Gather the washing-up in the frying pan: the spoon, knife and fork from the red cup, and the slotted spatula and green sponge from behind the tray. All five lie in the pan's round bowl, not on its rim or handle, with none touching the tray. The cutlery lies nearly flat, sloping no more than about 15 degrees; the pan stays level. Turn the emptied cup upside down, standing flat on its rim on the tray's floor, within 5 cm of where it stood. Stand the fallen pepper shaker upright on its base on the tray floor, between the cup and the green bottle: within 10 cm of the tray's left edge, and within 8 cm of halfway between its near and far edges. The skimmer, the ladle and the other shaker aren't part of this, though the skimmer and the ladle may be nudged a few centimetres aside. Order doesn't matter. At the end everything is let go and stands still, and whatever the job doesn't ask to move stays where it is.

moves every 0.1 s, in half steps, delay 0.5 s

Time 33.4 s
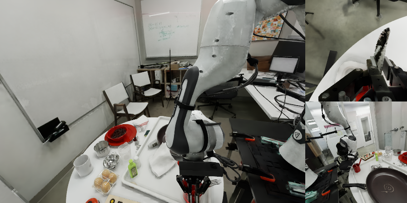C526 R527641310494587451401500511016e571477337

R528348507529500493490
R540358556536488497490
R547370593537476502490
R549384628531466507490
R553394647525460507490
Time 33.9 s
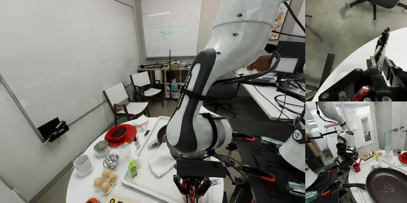C526 R523626303493588453401498511016e580469332

R555420650521456505490
R555442647520452507490
R554484643520448507490
R553516641520446507490
R549556640520446507490
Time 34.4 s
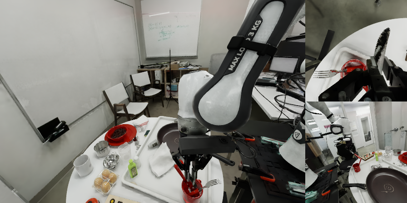C526 R524604319495596473401493493016e600454329

R540586642522444510490
R534612642525444510490
R530626643525444507490
R527632640524444508490
R520632638521444508490
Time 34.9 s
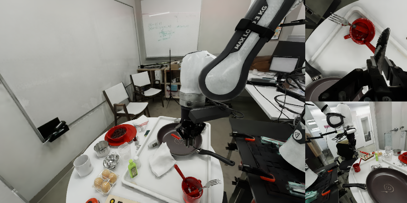C526 R531600349494599485409489459016e606452336

R513632637519444509490
R511634636519446509490
R508634633519446512490
R504634629518446514490
R499638603514454512490
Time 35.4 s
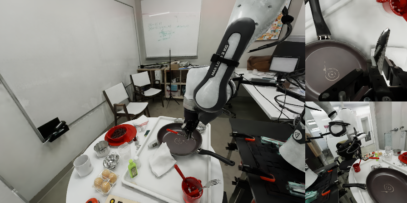C526 R537620375490600500430493429016e594462349

R493642579509464510490
R487636542505476509490
R480630513501486507490
R477602499500492506490
R479576495498494507490
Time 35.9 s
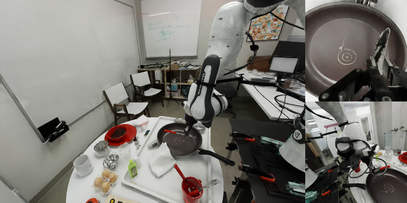C526 R541639399484598508453500412016e585478369

R482548498500496506490
R485530498500496506490
R487516498498496504490
R489510497498496504490
R492506494498496504490
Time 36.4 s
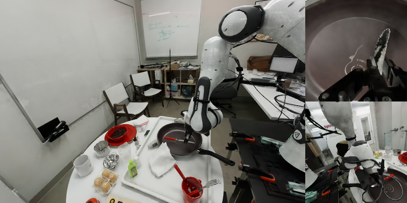C526 R542660404482598509461501408016e582497383

R493506493498496504490
R495506491498496504490
R495506491498496504490
R497506494
R499504499
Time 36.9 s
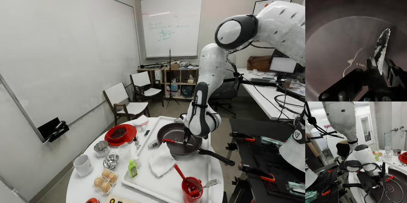C526 R540663405482598509461502408016e580502384

hold
hold
hold
hold
hold
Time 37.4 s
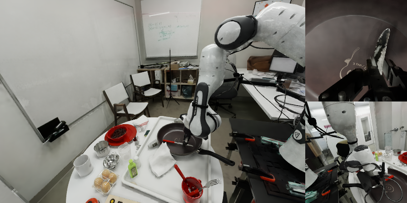C526 R540663404480598509462500407016e581502385

hold
hold
hold
R501498499500500500514
R501496499500500500511
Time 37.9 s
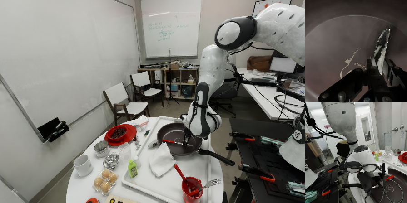C526 R540663404479598508462500407016e582503386

R501496499500500500511
hold
hold
hold
hold
hold
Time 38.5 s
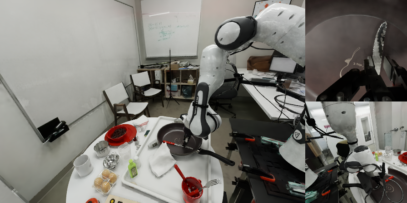C526 R539663404479597508462500407027e582503386

hold
hold
hold
hold
hold
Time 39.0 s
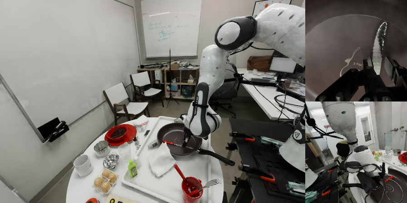C526 R540663404479597508462500407027e582502386

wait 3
R501478501
R501458501
R502420490499498496500
R502388479497498494500
R509394427492494480500
R514408379490490466500
R517426344489488456500
R512436326491486454500
R511440325494486454500
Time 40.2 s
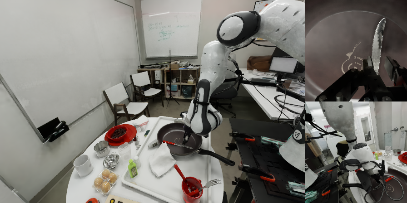C526 R539656404479597509464501407027e581496380

R515442335494488454500
R517444344494488454500
R517444349494488454500
R514446352494488454500
R510446356494488454500
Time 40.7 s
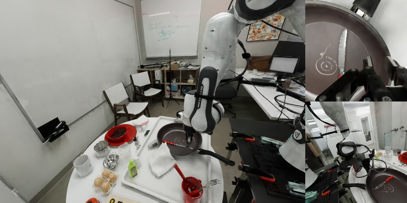C526 R540643377501600501477502403027e577478355

R502452374496488460500
R497458392497490464500
R492468420500494473500
R490476441500496479500
R490486468502500487500
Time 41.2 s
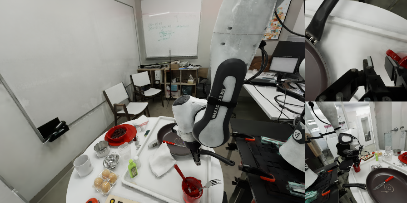C526 R545634344530595497489500401027e577471329

R489492485503502492500
R490496495503504494500
R490498495503504494500
R489498497503504494500
R489498497503504494500
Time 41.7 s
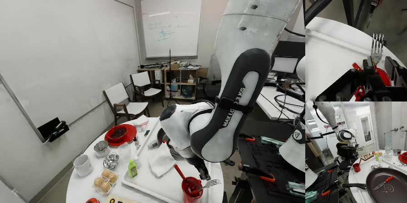C526 R546629328545589497497499400027e579469322

R489500497
R493504498
R497506500
R500506500
R500504500
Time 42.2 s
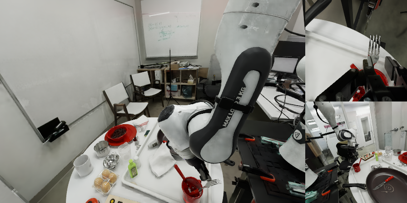C526 R546628328546589497496499400027e578469322

hold
hold
hold
hold
hold
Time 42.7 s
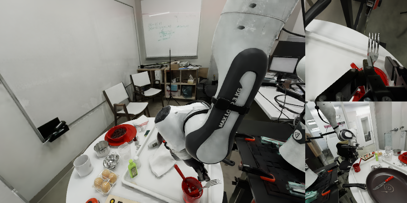C526 R545628328547588498495500400027e578470322

R507518499500498500520
R514540498500496500520
R524566497500494500517
R529588496500492503508
R526588496498494504500
R524578497497496506500
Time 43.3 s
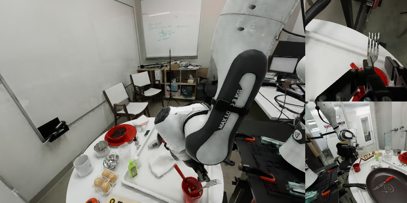C526 R545629328548588498495500400034e576472321

R516556499497498506500
R507538499495498507500
R499524496495500507500
R495514494494500508500
R493510495494500508500
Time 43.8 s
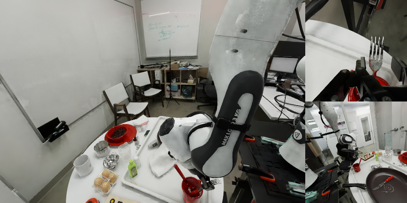C526 R551641327550587501498502400047e572477320

R493510495493500507500
R496508496494500505500
R496508496494500505500
R497508497494500505500
R501506499
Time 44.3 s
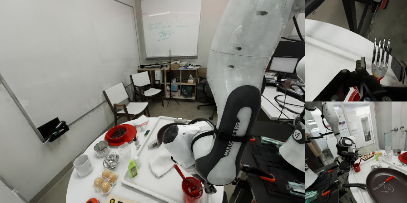C526 R552644328549587502499503400047e569480319

R503504500
hold
hold
hold
hold
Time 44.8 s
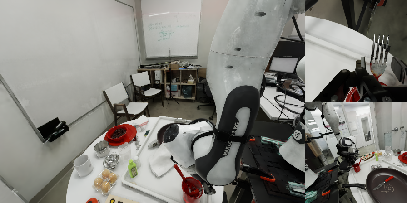C526 R551645327547588500499501400047e569480319

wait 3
R500496500500500500460
R500496500500500500460
R500496500500500500460
R500496500500500500466
R500496500500500500475
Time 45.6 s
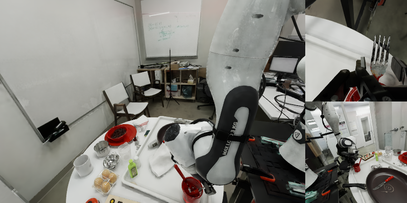C526 R551645327547588499499500400045e569480320

R500496500500500500476
R500496500500500500476
R500496500
R500496500
R500496500
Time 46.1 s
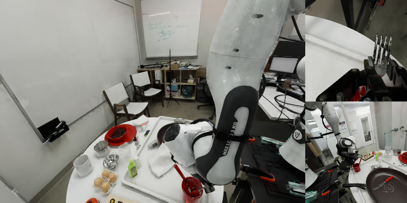C526 R551645327547588499499500400024e569480320

R500496500
R500496500
R500496500
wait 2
R504486502
R507472502
R514440501
R523412501
R524380503503500500490
R521356502503500503490
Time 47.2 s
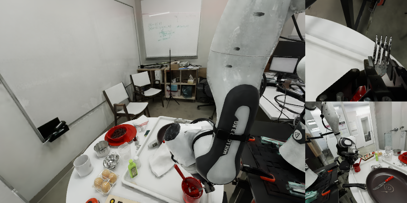C526 R551644327547588499499500400024e571478320

R506354513505500520490
R495362521505502536490
R490380563508510539490
R485398600509516540490
R483418632510522537490
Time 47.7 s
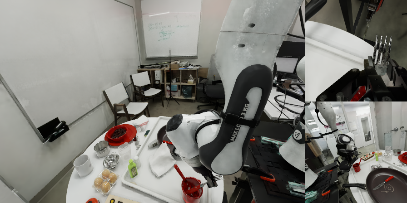C526 R552631326545589498499498400024e580469322

R479430649510524534490
R476458649510526532490
R475482645509524530490
R474522635509520527490
R474554629509516524490
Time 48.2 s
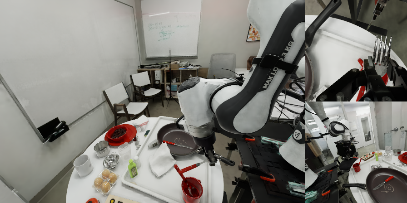C526 R548610338525597498494500400024e601454328

R474596623509514522490
R475628621511514517490
R475654618511512515490
R469668615508512515490
R465674610505512514490
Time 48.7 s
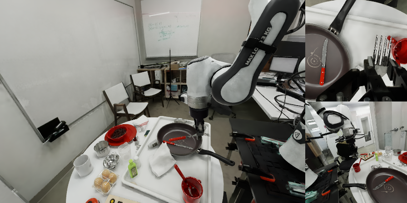C526 R544607365502600499476499403024e604454338

R461678606502512517490
R461676585501512516490
R462674562499510514490
R463662534499504511490
R465650513500500508490
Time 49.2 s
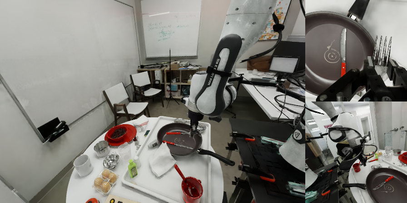C526 R543626384492600505468502405024e590466351

R466618501
R470590497
R472562499
R476544500
R480532502
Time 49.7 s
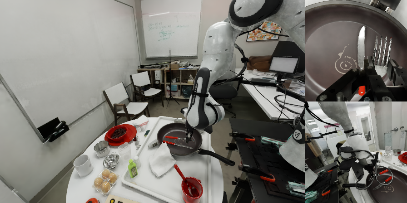C526 R542652396486599507462501407024e581488375

R483526499
R487524498
R489524497
R489524497
R489524497
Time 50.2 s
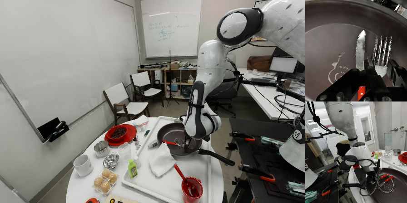C526 R540661396485599507462501408024e577498379

R490522498
R493516498
R494510500
R497502500
hold
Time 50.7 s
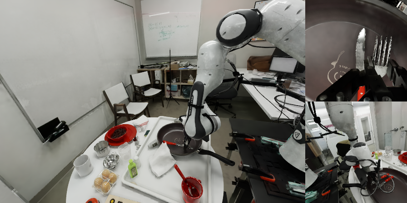C526 R539662396485599507463501407024e577500380

R500494500
R501494499
R501494499
R501494499
R501494499
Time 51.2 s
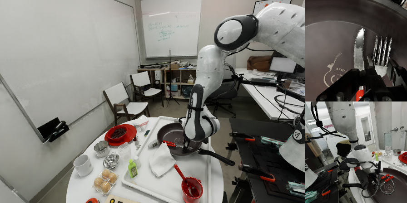C526 R538665396484598507463500407024e577503381

R501494499
R501494499
R501494499
R501496499
R503496497
R503496497
R503498497
R503498497
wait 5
R500500500499502499514
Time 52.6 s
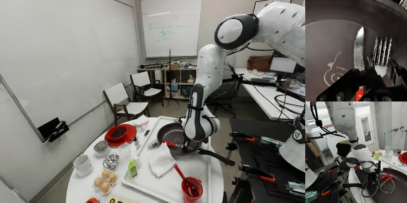C526 R538664396484598507463500407024e577502381

R500498500499502499511
R500498500499502499511
hold
hold
hold
hold
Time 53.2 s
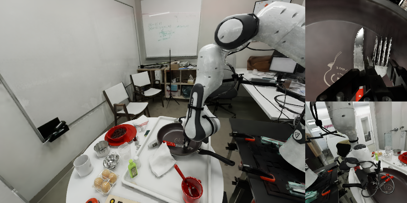C526 R538664396484598507463500407031e577502381

hold
R503502503
R503482503
R501462501
R499418493
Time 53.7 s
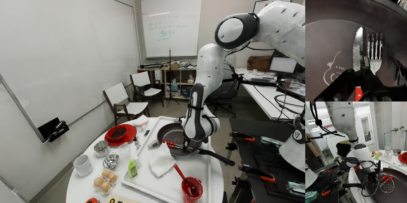C526 R538663396484598506462500407035e577501381

R501382483501502501500
R497370440501508501500
R496372401501516501500
R492384364503520503500
R490392347501520504500
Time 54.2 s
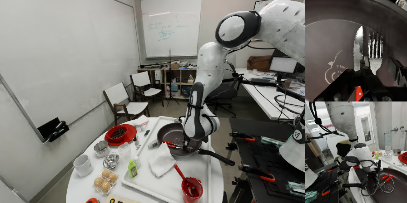C526 R538660396484599506462500408035e578497377

R487398347504522504500
R488400356505524506500
R484414361507524507500
R480428362507524507500
R479452376505522506500
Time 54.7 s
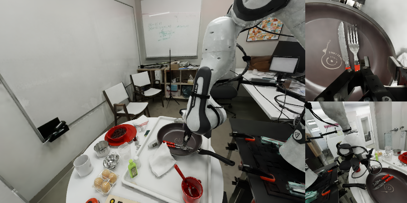C526 R535638376484598508451500413035e579478358

R474472388504522504500
R474486421504516504500
R473496449504512504500
R475502482504508504500
R481508506
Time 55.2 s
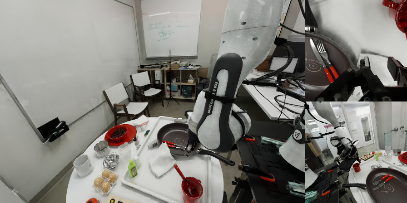C526 R533625351483598513439500421035e581468332

R483510520
R485510525
R486512521
R487512515
R490512512
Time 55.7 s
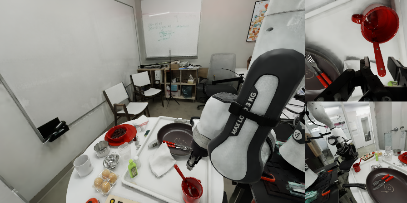C526 R531622336482597515433499426035e584466312

R491512511
R494508508
R496504504
hold
R500496497
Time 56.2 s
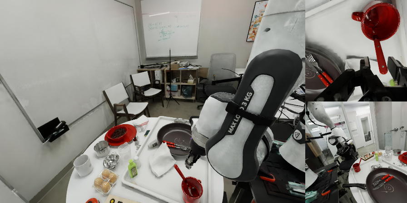C526 R530623338482597516431499427035e584467313

R501494499
R501494501
R503496503
R504496502
R504496502
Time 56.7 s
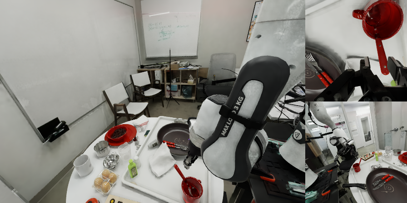C526 R529624339483597516432500427035e582468313

R504496499
R504496499
R504496499
R503496500
R501496499
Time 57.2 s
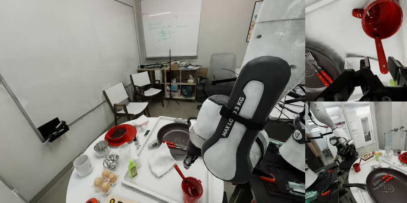C526 R529624339482597517432500426035e582468313

R500496497
R500496497
R500496497
hold
hold
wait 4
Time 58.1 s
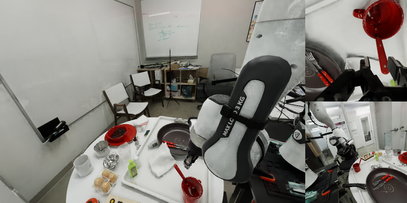C526 R529624339482597517432500426035e582468313

hold
R494514500499492499500
R487526498499486499500
R479548498500476500500
R473566503501468499500
R473584509500472497500
R473594509500478497500
R474590504499486499500
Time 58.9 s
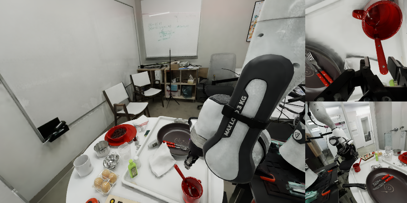C526 R529624338481597516434500424035e581469316

R477582502499492499500
R480568499
R482554501
R485540498
R487530498
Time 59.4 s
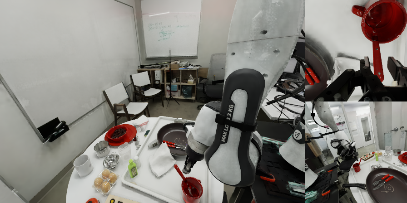C526 R525634339479597513448501415035e573475327

R489524499
R492522500
R492522500
R493522501
R494520503
